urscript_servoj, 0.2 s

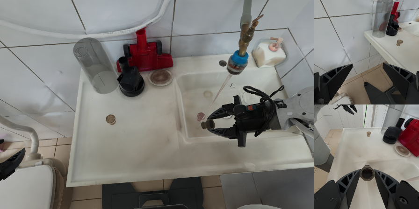R joints -73 35 55 -125 72 -9 52, 282 -214 99, 15 74 -66, 99 -16 5, 34. L joints 131 -63 -166 -128 -16 48 -83, 257 407 94, 74 -33 -59, -41 -91 0, 90. Camera 109 -27 629, 44 -3 -90, -7 -100 0
servoj([-1.2680, 0.6090, 0.9538, -2.1833, 1.2564, -0.1618, 0.9119]) # right
rq_move(159) # right
servoj([2.2846, -1.0943, -2.8993, -2.2415, -0.2836, 0.8462, -1.4417]) # left
rq_move(0) # left

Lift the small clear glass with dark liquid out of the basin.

servoj([-1.2007, 0.5863, 0.9025, -2.2604, 1.3304, -0.1472, 0.8985]) # right
rq_move(177) # right
